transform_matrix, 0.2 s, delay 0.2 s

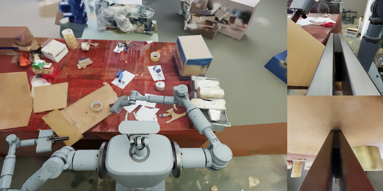R 516 249 37, 33 64 -69, -89 46 0, 0. L 214 522 98, 18 -97 -17, -98 -18 0, 0. Camera -180 -7 1188, 57 -2 -82, -2 -100 1
right matrix: -0.320 -0.887 0.334 0.516 -0.613 0.462 0.640 0.249 -0.722 0.000 -0.692 0.037; gripper: 0.000
left matrix: 0.033 -0.984 0.177 0.214 -0.168 -0.180 -0.969 0.522 0.985 0.002 -0.171 0.098; gripper: 0.000

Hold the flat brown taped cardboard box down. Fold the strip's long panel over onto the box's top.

right matrix: -0.321 -0.886 0.334 0.516 -0.614 0.463 0.640 0.249 -0.722 0.000 -0.692 0.037
left matrix: 0.023 -0.984 0.177 0.235 -0.170 -0.178 -0.969 0.536 0.985 -0.008 -0.171 0.096
